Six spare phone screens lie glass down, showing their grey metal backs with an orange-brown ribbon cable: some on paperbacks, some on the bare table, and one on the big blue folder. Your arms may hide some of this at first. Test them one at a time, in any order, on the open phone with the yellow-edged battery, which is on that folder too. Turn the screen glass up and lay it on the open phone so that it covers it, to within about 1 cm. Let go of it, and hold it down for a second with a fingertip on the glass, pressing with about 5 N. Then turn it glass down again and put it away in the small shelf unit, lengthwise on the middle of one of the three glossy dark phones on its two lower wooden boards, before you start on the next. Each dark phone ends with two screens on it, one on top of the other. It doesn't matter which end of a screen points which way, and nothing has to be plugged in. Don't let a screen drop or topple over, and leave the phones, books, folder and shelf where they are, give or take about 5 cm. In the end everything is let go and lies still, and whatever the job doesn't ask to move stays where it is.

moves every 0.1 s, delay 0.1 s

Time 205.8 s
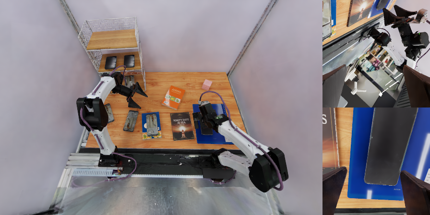C560 R567699334509586550598484510083 L470667357583555493553426541084

R511503499500496497500
R509501502501496498500
R507499505502497500500
R503498506502498500500
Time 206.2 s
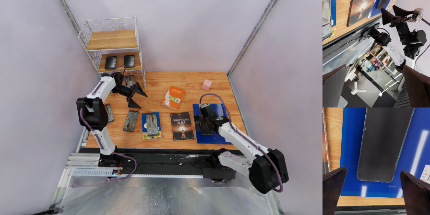C560 R570702331512587548597480512083 L470667357583555493553426541084

R502498505
R500497505
R500497505502498501500
R499495506502498502500
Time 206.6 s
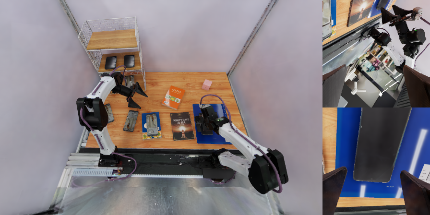C560 R572703331513587547597479512083 L470667357583555493553426541084

R497494507503498502500
R497493507503498502500
R496493507503497502500
R497493507503498502500
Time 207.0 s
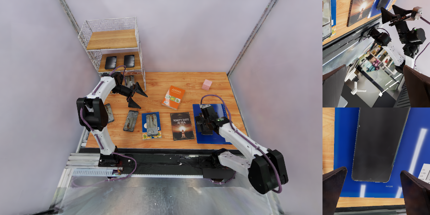C560 R573704331514587547597479512083 L470667357583555493553426541084

R496494507503498502500
R496495506502498502500
R497496505
R498496504
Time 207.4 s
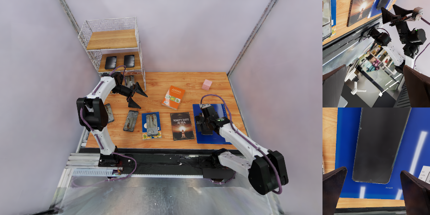C560 R572703332512587548597479513083 L470667357583555493553426541084

R498496503
R498496503
R498496503
R499496503
R500497502
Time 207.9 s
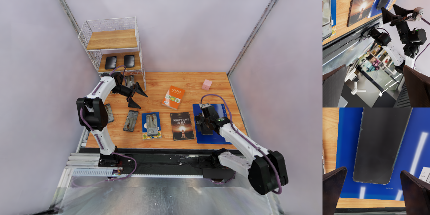C560 R572703332511587549597480514083 L470667357583555493553426541084

hold
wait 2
R500503502501501500500
R499505504502501500500
R500512503
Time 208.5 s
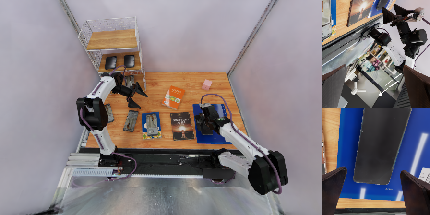C560 R572702333511586550597480513083 L470667357583555493553426541084

R501519501
R503524497498501499500
R505528492496501498500
R507524491496501498500
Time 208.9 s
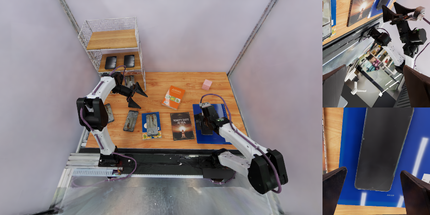C560 R571703335510585552597481513083 L470667357583555493553426541084

R509520491496501498500
R508517491496502501500
R507516490496503503500
R506517488496506508500
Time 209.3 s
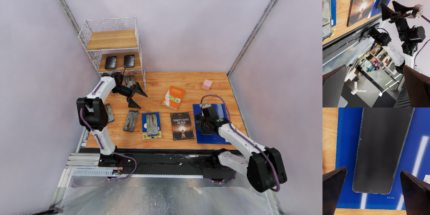C560 R572706335510585552597481511083 L470667357583555493553426541084

R504518486497508511500
R505516486497510511500
R504515487498510511500
R502513489498507508500
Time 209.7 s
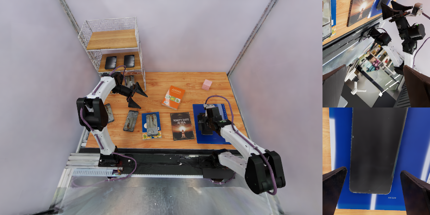C560 R575707334507586551599489504083 L470667357583555493553426541084

R501514489497505505500
R499513489497503503500
R498512490497502502500
R499512490497501502500
